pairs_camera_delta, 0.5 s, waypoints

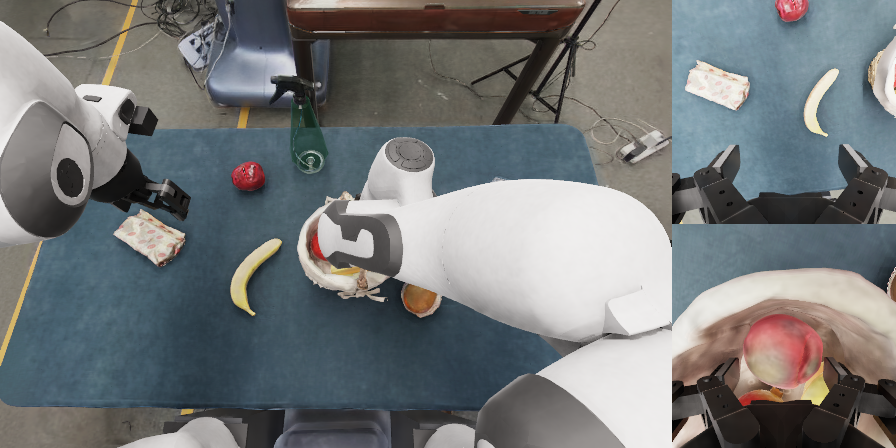R 69 31 823, -10 40 91, 38 86 -33, 74. L -281 -22 577, 2 35 94, 99 15 -8, 85. Camera 852, -3 -39 -92

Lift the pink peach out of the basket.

R: position x=+3 y=+4 z=+4 rotation rx=+0.3 ry=+1.6 rz=-0.1 grip=-40 | L: position x=+0 y=+0 z=-1 rotation rx=-0.1 ry=+0.5 rz=+0.5
